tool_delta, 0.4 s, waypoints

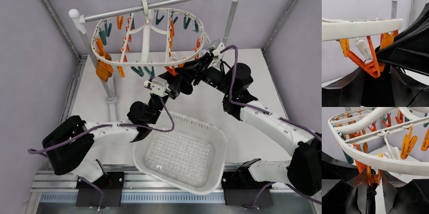R 49 507 450, -83 -19 52, 50 14 85, 18. L 26 531 439, 46 -43 78, 86 -1 -51, 40. Camera 856, -4 87 49, 100 4 0

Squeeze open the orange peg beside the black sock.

R497500499500499500482 L480503492498494502481
